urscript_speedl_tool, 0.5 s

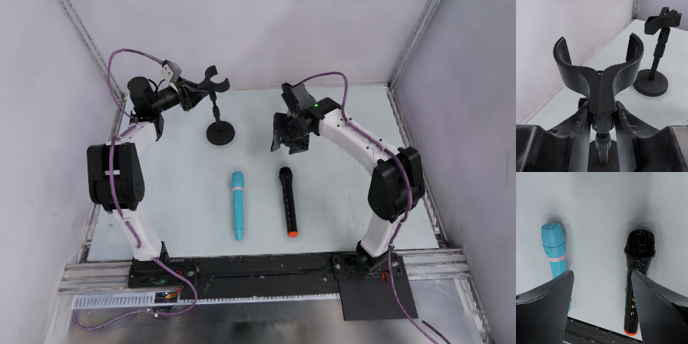R 66 779 526, -32 88 35, 95 32 5, 57. L -181 683 685, 83 -4 56, 56 0 -83, 19. Camera 937, -1 87 49, 100 1 0

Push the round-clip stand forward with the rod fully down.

speedl(in_tool([0.023, 0.033, -0.019, 0.00, 0.07, 0.07]), a=5) # right
rq_move(83) # right
speedl(in_tool([0.000, 0.000, 0.000, 0.00, 0.00, 0.00]), a=5) # left
rq_move(255) # left
